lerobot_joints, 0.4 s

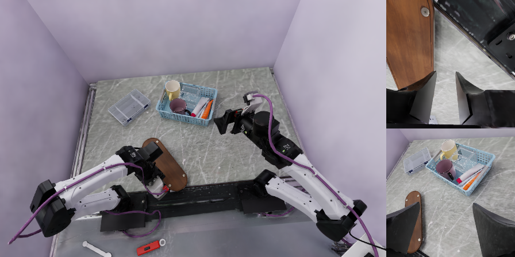R joints 34 40 45 -21 7 20, 238 -154 291, 87 43 -26, 35 -89 -30, 88. L joints -52 63 39 -63 12 89, 99 174 79, -13 -19 -97, -63 77 -7, 35. Camera -148 -1 940, 47 -3 -88, -10 -100 -2
{"right_j1.pos": 34.2, "right_j2.pos": 40.1, "right_j3.pos": 45.4, "right_j4.pos": -21.0, "right_j5.pos": 7.4, "right_j6.pos": 20.4, "right_grip.pos": 100, "left_j1.pos": -51.7, "left_j2.pos": 63.1, "left_j3.pos": 39.4, "left_j4.pos": -63.0, "left_j5.pos": 12.4, "left_j6.pos": 88.7, "left_grip.pos": 39}

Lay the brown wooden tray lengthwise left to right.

{"right_j1.pos": 34.2, "right_j2.pos": 40.1, "right_j3.pos": 45.4, "right_j4.pos": -21.0, "right_j5.pos": 7.4, "right_j6.pos": 20.4, "right_grip.pos": 100, "left_j1.pos": -53.6, "left_j2.pos": 66.0, "left_j3.pos": 38.2, "left_j4.pos": -64.4, "left_j5.pos": 14.7, "left_j6.pos": 93.1, "left_grip.pos": 38}
